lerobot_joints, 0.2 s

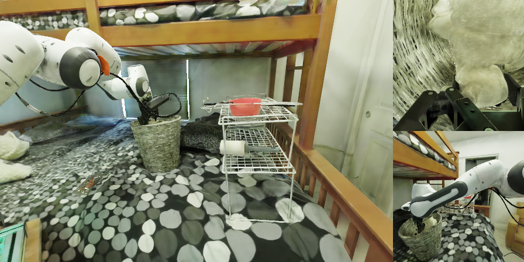R joints 25 50 21 -68 -22 132 -62, 651 520 209, 24 17 -96, -90 -33 -28, 58. Camera 226 -487 511, 57 77 -30, 80 -60 -1
{"j1.pos": 25.1, "j2.pos": 49.6, "j3.pos": 20.8, "j4.pos": -68.2, "j5.pos": -22.2, "j6.pos": 132.3, "j7.pos": -62.2, "grip.pos": 65}

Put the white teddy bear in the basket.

{"j1.pos": 25.7, "j2.pos": 51.0, "j3.pos": 20.6, "j4.pos": -66.0, "j5.pos": -22.4, "j6.pos": 131.6, "j7.pos": -61.6, "grip.pos": 100}
